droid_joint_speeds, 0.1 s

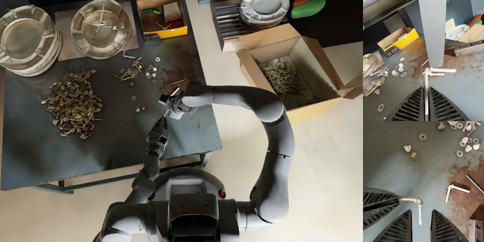R joints 59 -16 -116 -97 119 -51 -22, 509 71 172, 29 19 -94, 88 -44 18, 32. L joints 80 26 21 -146 13 50 6, 475 122 133, 89 -14 -44, -34 -84 -42, 6. Camera 4 30 1389, 34 0 -94, -2 -100 0

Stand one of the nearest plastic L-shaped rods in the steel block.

[-0.03, 0.02, -0.01, 0.02, -0.02, 0.02, 0.00, 0.72, -0.01, 0.00, 0.00, 0.00, 0.00, 0.00, 0.00, 1.00]
